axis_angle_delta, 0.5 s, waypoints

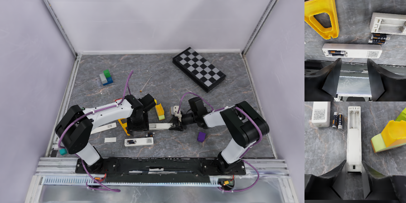R 211 -58 24, -3 90 -44, 100 3 -1, 29. L 154 102 66, 4 2 -100, 9 -100 -1, 53. Camera -161 7 953, 49 3 -87, 1 -100 -3

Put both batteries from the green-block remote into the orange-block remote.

right gripper: 1.8
left position: -2.0 3.7 0.2; rotation: -0.29 0.88 -0.38 2.6; gripper: 5.2
